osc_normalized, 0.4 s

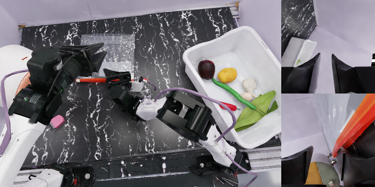R 407 128 41, 93 22 -30, -32 4 -95, 56. L 358 113 321, 83 -40 -39, 46 9 88, 27. Camera 17 10 825, 35 -2 -94, -9 -100 -1

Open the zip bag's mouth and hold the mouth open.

[0.001, 0.004, -0.002, -0.002, -0.005, 0.001, -0.33, 0.000, 0.000, 0.000, 0.000, 0.000, 0.000, 0.39]
